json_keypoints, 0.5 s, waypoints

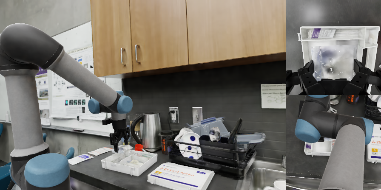R 425 106 94, 7 1 -100, 99 11 7, 77. Camera -244 -557 379, 80 60 -1, 60 -80 -5
{"arm": {"points": [416.0, 104.8, 213.6, 376.7, 100.6, 90.4, 472.7, 111.1, 97.4]}}

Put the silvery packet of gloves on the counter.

{"arm": {"points": [333.0, 238.7, 202.6, 294.3, 238.3, 82.2, 374.3, 239.4, 83.1]}}
